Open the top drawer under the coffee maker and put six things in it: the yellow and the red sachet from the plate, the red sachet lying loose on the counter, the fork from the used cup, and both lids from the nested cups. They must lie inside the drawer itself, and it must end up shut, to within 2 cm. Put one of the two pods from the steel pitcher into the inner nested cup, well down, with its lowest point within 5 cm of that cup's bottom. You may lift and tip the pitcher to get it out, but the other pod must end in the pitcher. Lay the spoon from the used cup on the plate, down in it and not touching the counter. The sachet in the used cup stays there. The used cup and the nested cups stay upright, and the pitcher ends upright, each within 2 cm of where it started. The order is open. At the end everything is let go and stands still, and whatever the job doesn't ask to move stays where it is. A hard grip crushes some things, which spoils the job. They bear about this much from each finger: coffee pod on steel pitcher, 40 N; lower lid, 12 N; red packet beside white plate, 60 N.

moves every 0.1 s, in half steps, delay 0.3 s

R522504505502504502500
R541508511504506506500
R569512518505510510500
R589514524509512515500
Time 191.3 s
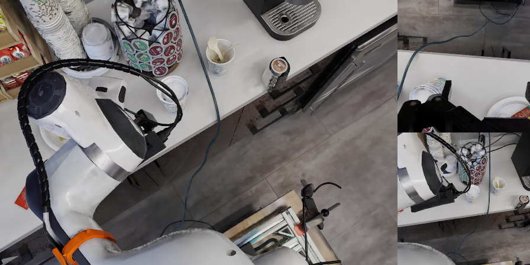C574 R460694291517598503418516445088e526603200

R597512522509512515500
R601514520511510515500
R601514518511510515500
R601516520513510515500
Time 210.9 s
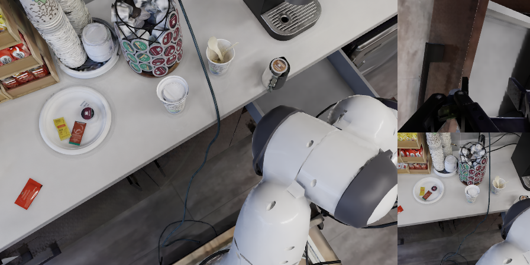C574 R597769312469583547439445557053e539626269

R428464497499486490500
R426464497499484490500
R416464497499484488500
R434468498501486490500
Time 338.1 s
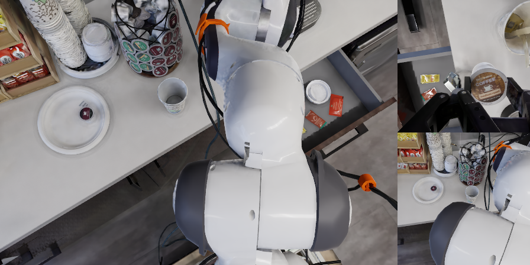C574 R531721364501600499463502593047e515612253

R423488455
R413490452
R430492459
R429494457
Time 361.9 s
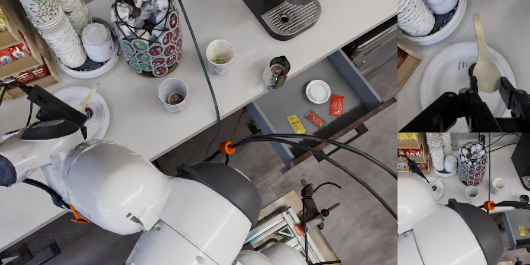C574 R407733321506582558586526455033e491613243

R419566477505472482500
R429576481503476486500
R445580484501480488500
R456578491499484490500
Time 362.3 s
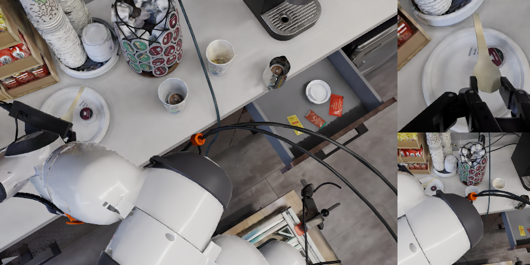C574 R397741318505578562593519468033e484619247

R466570494498488494500
R472556496498490496500
R478546495500494498500
R482540495
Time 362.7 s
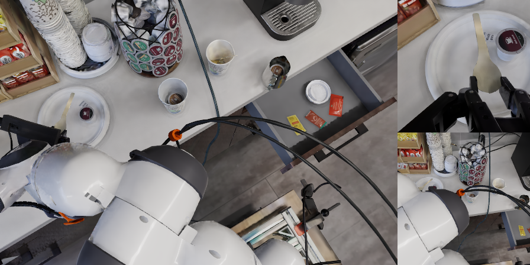C574 R391751316504577564596514476033e477625250

R486536493
R488532493
R490532493
R491530491
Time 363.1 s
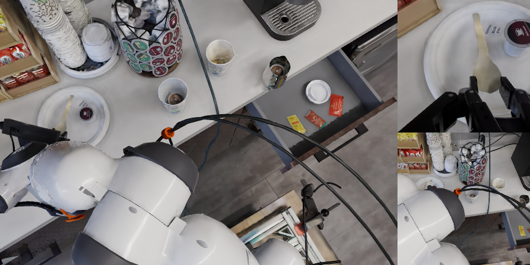C574 R390756316504577564597513478033e474629252

R491532491
R491526491
R491520491
R491516491
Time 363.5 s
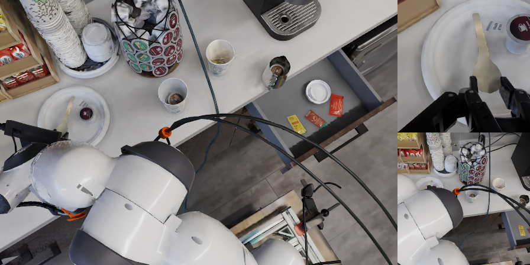C574 R390759316505576564597513478033e473631253

R491512491
R491512491
R493510492498498502511
R494506496498498502511
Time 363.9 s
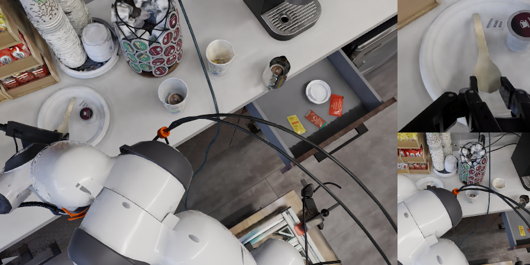C574 R390760316505576564597513478033e472632253

R498502498498498502509
hold
hold
hold
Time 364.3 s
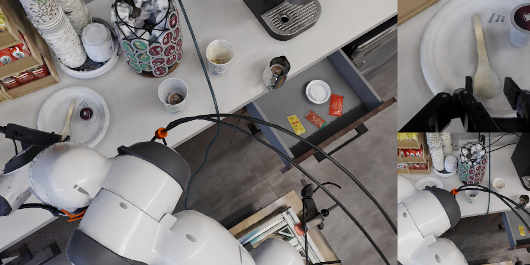C574 R389761315504577564597513478044e471632253

hold
hold
hold
hold
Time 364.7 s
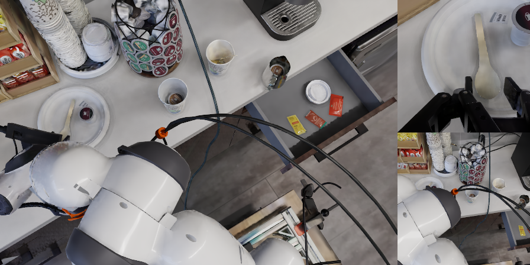C574 R389762315503577564597514479044e472632253

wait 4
R505478490498502500500
R507458480
R534426474494514502481
R564402468490524503481
R592408478488532503484
R611422489488534503494
R613444493488532501500
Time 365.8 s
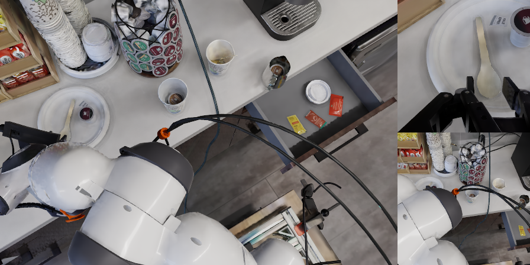C574 R389755314503578562595517474031e475628251

R614462497486532501500
R611468495484534503500
R601472494484532505500
R598470496484532507500
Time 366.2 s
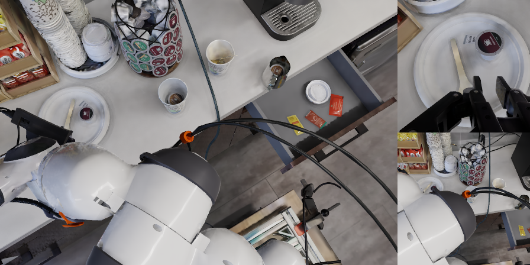C574 R403744315510581557588519457025e484619247

R596468496484532507500
R592470496484530507500
R592470498484530507500
R594470500484530507500
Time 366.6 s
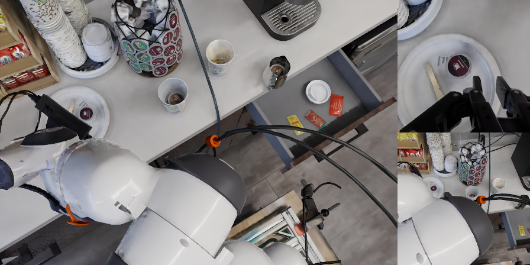C574 R417740318517585550578519440025e491614244

R588472502486530505500
R590472506486530505500
R592472510486532505500
R586476509486530505500
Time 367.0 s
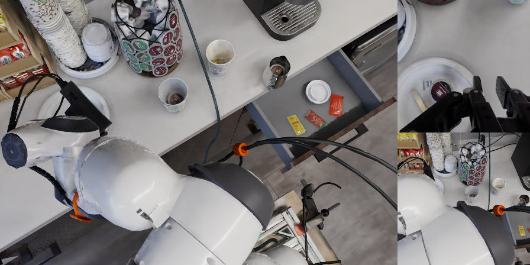C574 R430736320521589541565519427025e497610241

R589476512486532503500
R591476514486534501500
R583478511486532501500
R583478515484532501500
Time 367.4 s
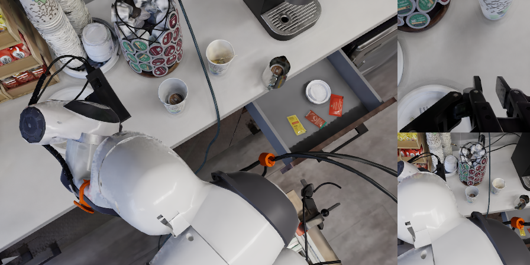C574 R442733324523591533551518416025e502608238

R583480519484534501500
R575480519484532499500
R572480527486532499500
R570482533484534499500
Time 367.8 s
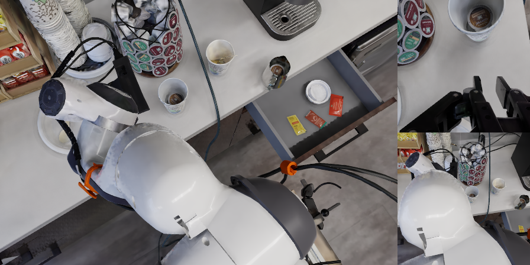C574 R455730329527593525534515407025e506607238

R562484532486532499500
R562486538484534499500
R559492544484536499500
R551498541484534499500
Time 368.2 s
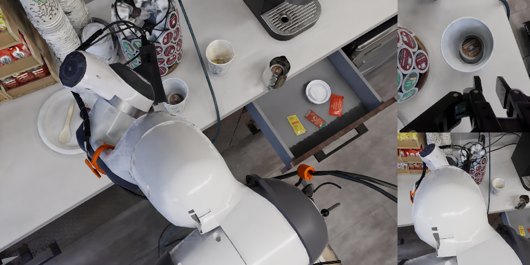C574 R468727334531594517517512402025e508607239

R551502549484536497500
R551504553484538497500
R545504551486538497500
R544506557486538497500
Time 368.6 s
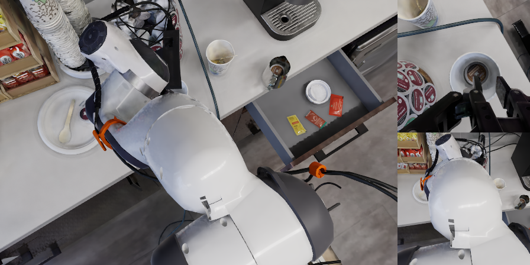C574 R479724341534594508501508400025e509608243

R544506559486540495500
R540506559486538495500
R540508563486540495500
R540510567486540495500
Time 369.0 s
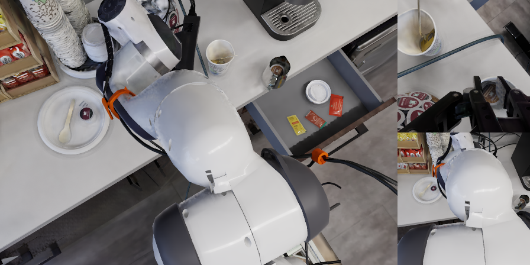C574 R489723349537593499483505402025e509612250

R536510564486538495500
R536512568486538495500
R536512570486540495500
R532512568486538495500
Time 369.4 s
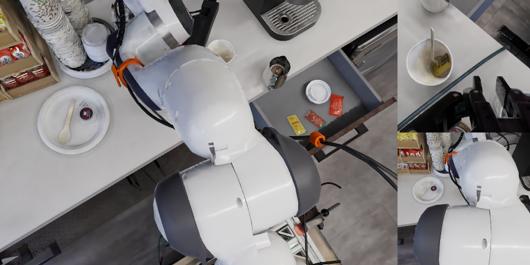C574 R499723359539591489465504406025e508618260

R530512566486538495500
R524514560488534495500
R517514553490530497500
R509514547490526499500
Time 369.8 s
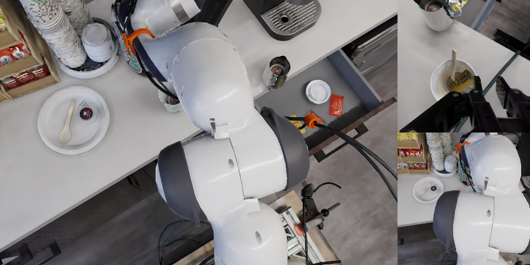C574 R508722368540589479449503414025e508627270

R500512534490520501500
R495516522492516501500
R491520511492512501500
R492522501494510504500
